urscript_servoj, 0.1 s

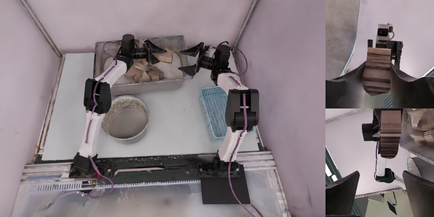R joints 1 111 77 22 -63 93, 465 -129 266, 43 90 -10, -25 2 -97, 83. L joints -18 146 126 6 58 -96, 538 -43 225, 22 -97 -12, 32 -4 95, 37. Camera -158 -29 966, 46 -1 -89, -1 -100 1
servoj([0.0227, 1.9391, 1.3413, 0.3766, -1.0934, 1.6153]) # right
rq_move(2) # right
servoj([-0.3201, 2.5533, 2.2035, 0.1039, 1.0145, -1.6774]) # left
rq_move(143) # left

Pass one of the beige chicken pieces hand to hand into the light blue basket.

servoj([0.0220, 1.9550, 1.3400, 0.3746, -1.0956, 1.6211]) # right
rq_move(0) # right
servoj([-0.3233, 2.5406, 2.1942, 0.1340, 1.0117, -1.6805]) # left
rq_move(176) # left
